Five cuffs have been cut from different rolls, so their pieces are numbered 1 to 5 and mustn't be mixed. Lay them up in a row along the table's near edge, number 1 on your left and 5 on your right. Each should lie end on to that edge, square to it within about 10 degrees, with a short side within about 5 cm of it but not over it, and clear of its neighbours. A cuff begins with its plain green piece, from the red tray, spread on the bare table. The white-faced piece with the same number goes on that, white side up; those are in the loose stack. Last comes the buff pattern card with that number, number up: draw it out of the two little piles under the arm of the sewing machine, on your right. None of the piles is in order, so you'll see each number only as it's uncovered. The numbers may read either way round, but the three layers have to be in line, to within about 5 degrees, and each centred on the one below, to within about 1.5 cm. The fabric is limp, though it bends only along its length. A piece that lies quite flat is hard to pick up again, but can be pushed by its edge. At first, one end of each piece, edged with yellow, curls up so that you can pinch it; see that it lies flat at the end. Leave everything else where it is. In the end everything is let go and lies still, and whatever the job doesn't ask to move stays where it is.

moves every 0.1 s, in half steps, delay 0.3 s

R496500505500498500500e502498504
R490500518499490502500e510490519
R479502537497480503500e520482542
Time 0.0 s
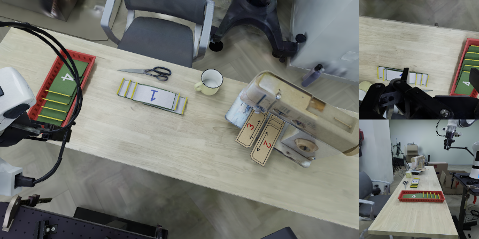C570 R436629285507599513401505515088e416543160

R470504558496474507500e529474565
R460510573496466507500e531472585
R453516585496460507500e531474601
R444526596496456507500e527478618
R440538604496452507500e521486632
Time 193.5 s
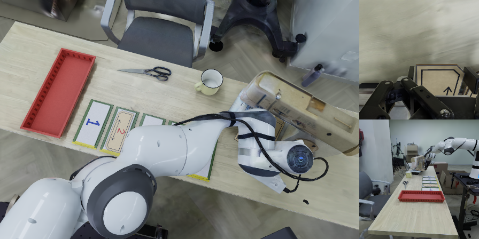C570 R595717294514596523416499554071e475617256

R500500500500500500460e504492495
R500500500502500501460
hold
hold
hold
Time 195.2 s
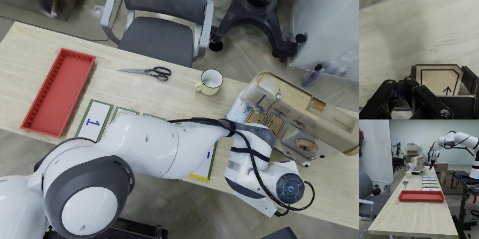C570 R580712275513596523416498554068e464599261

R428498505
R434498508500498500490
R433498512501498498490
R432500513501496498490
R430500512
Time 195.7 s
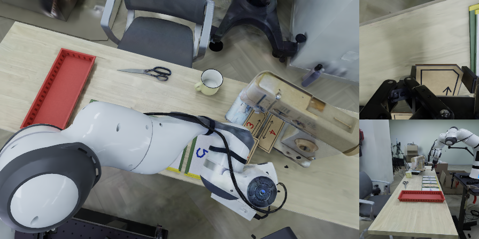C570 R564712276513596523414499551068e453592263

R434498510500498500490
R433498512
R430500512500496497490
R431500511
R433500512500498500490
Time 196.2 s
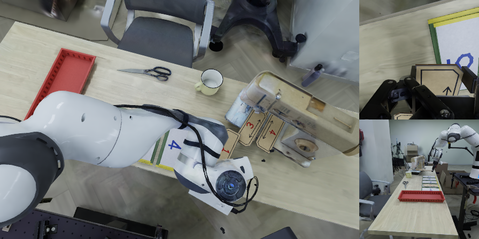C570 R547712280512596524413499549068e441585264

R433500512
R436500512500498500490
R433500512500496497490
R432500513
R433500512500498500490
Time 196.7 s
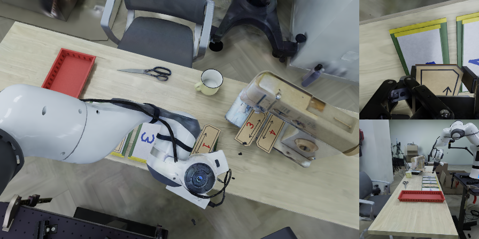C570 R527713284511596524411499546068e429579263

R434498510
R433498512500498500490
R433500512501496498490
R432500513
R434500510501498498490
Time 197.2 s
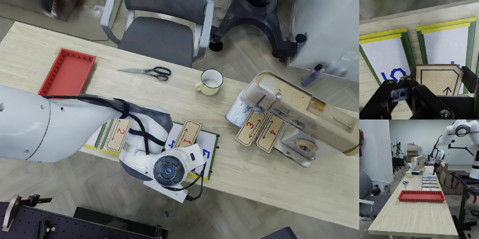C570 R509713288510596525410499543068e418574260

R434500510
R433500512498498499490
R434500513498496499490
R434500513
R434500510500498500490
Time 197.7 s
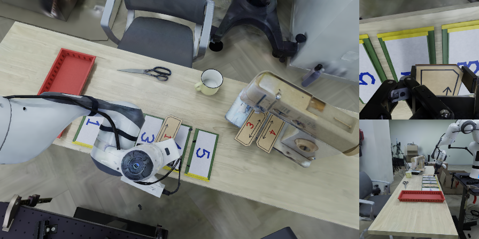C570 R493714292510596526408499540068e410570256

R434500510
R434500513500498500490
R433500512
R433500512500498500490
R436500512
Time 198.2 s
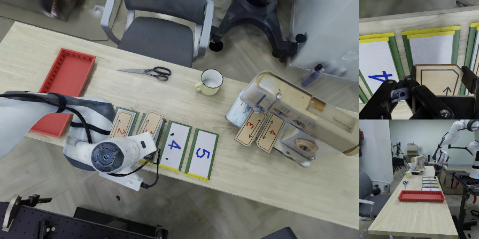C570 R473714297509596525407499536068e401567251

R436500512501498498490e467498483
R436502512
R434502513500498500490
R434502513498498499490
R438498516500498500490
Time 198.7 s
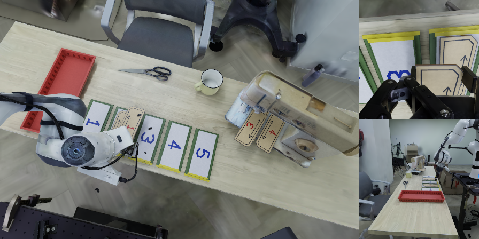C570 R455715301508596526406499533068e394566247

R436498515500498500490
R434500513500496500490
R440502513
R465500508
R472500505
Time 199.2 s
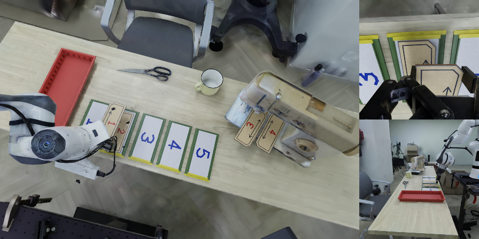C570 R437716305507596526405499530068e389565243

R471500507498498499490
R464500509
R473500504
R482500503
R486500504
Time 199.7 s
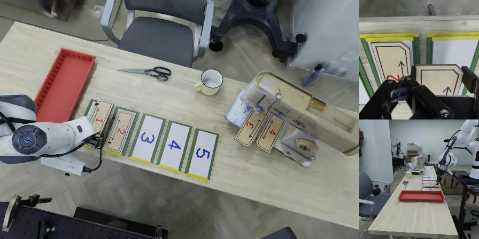C570 R427716307507596526404499528068e386566241

R486500504500498500490
R487500503
R490500502
R489500504
R490500502
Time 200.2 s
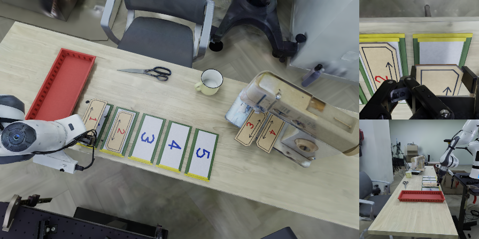C570 R422716308507596526404499527068e384566240

R494500501
hold
hold
hold
hold
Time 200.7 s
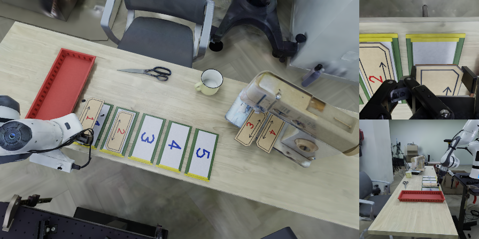C570 R420716309506596526404499527068e384567240

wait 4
R500522500497500500490
R500546500494498501490
R500554500494498501490
R500544503496500502490
R496524505
R497518503
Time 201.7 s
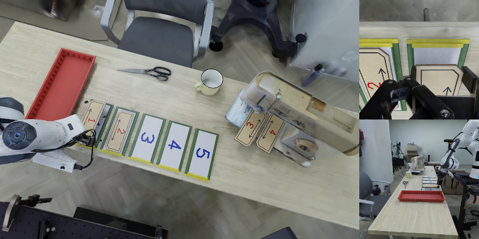C570 R420722308507597523404500527068e382570242

R499514502
R497512500499500502490
R497506503
R499504502
R499502502500500500514
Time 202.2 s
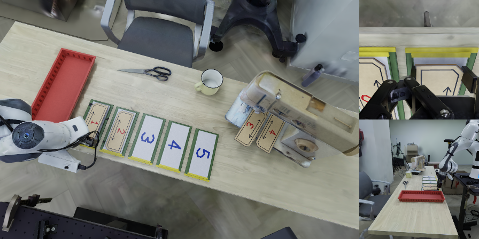C570 R420728308506597522404500527068e380576246

R497502500500500500512
R497498500500500500512
R499496502500500500506
R499472502
R499446504
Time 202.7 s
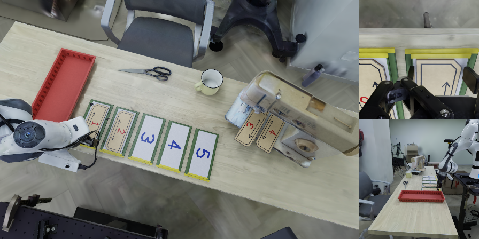C570 R420729308506598521404500527081e381574245

R503420518
R510412532
R512424533
R507436529
R503468513
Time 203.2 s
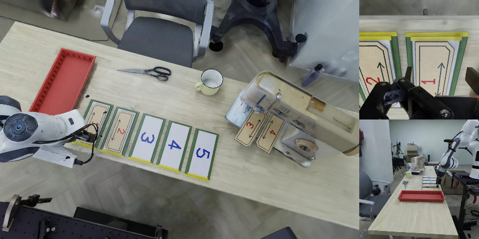C570 R421714313506597522404500527080e385566241

R502492501
R502504494
hold
hold
hold
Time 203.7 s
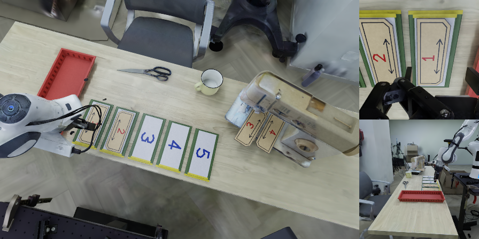C570 R422706317506598521404500527080e388560236

hold
R506500505e505500504
R526498519502502501500e514502514
R559494539502506504500e525508529
R593492554502508504500e538514542
R624490561502510504500e549518551
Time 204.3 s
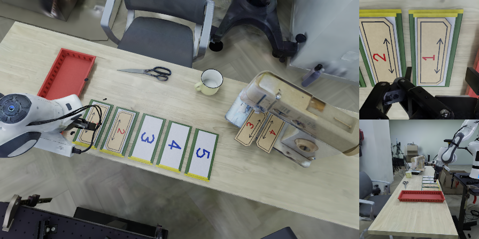C570 R424706318506597522404500528080e390561239

R649486561503512503500e561522555
R677482556503512503500e573526556
R703478544503512503500e587528554
R725476523503512503500e600530549
R737476499503512500500e607530540
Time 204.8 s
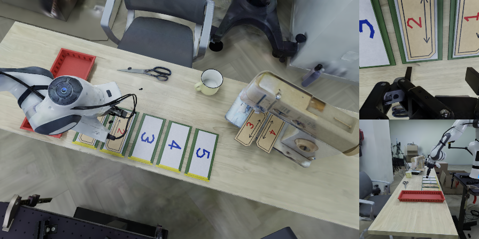C570 R459702333506597525408496538080e404565249

R739474475501512498500e612532531
R734474450500512497500e612530518
R722472430500510497500e610530505
R705474413497510497500e605528496
R679478407497508497500e595526488
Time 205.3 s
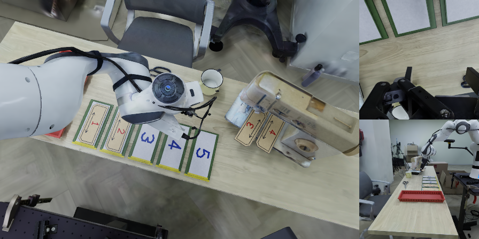C570 R516696330510596526413495549080e428571258

R649482408496506499500e582524485
R616486417496506499500e565520484
R582488436e546514486
R544492466e524508494
R512498489e506504499
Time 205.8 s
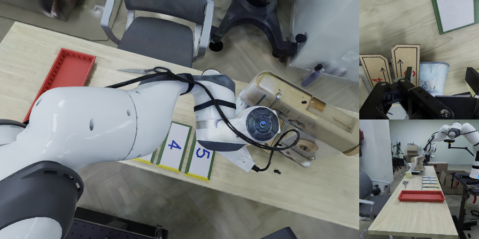C570 R568689304514596524418498557080e454578256

hold
hold
hold
hold
hold
